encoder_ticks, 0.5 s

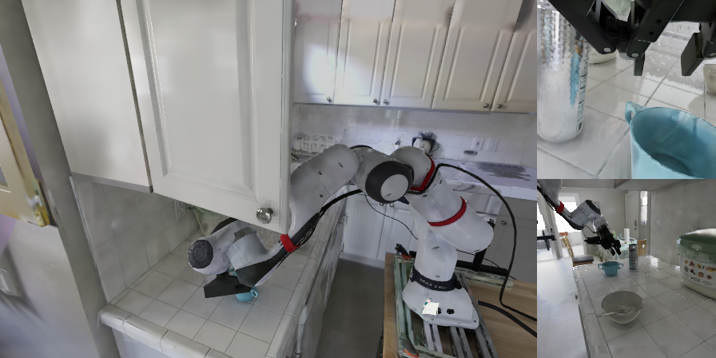R joints 33 42 -3 -84 -43 102 115, 638 171 320, 12 -73 -67, -93 -32 18, 41. Camera 258 868 956, 32 -87 -37, -94 -35 0
2419,2530,2015,1092,1556,3203,3362,41

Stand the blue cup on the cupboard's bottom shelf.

2437,2604,2035,1213,1588,3141,3326,41
